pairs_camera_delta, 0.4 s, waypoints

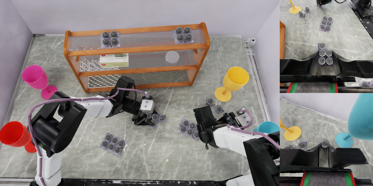R 382 137 847, 86 -17 47, 39 82 -42, 23. L 58 106 867, 91 36 21, -24 86 -45, 50. Camera 852, -1 -44 -90

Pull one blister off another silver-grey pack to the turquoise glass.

R: position x=+2 y=+1 z=-2 rotation rx=+0.7 ry=+1.4 rz=-0.2 grip=-6 | L: position x=+0 y=+0 z=+1 rotation rx=+0.1 ry=+0.4 rz=+0.4 grip=-4
